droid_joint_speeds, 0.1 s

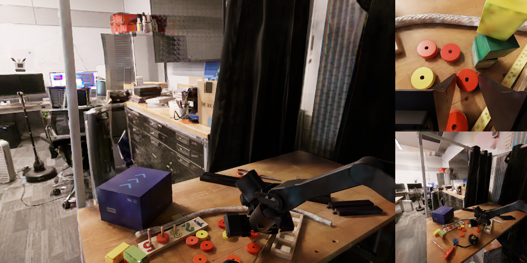R joints -4 98 60 -17 19 26, 412 -85 19, 51 -36 -78, -59 -81 -1, 33. Camera 51 462 506, 71 -65 -27, -68 -73 -2

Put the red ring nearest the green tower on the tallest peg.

[0.00, -0.06, 0.06, -0.13, 0.00, -0.02, 0.68]
